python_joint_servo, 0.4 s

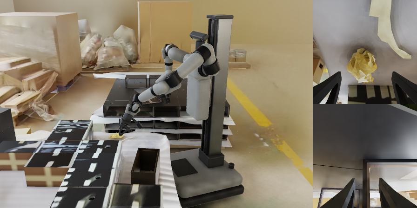R joints -22 93 -97 -83 -13 27 5, -4 -645 10, 1 -60 -80, 100 1 0, 31. L joints -62 8 -90 -66 -66 -16 -40, 504 -32 43, 45 -6 -89, 17 98 2, 69. Camera 852 1648 851, -31 -89 -34, -94 33 0
right.servo_j([-0.386, 1.631, -1.684, -1.455, -0.227, 0.477, 0.080])
right.gripper.move(0.031)
left.servo_j([-1.090, 0.140, -1.579, -1.161, -1.159, -0.272, -0.700])
left.gripper.move(0.069)

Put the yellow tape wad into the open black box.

right.servo_j([-0.528, 1.790, -1.778, -1.683, -0.342, 0.547, -0.003])
right.gripper.move(0.032)
left.servo_j([-1.013, 0.056, -1.551, -1.005, -1.225, -0.297, -0.639])
left.gripper.move(0.070)
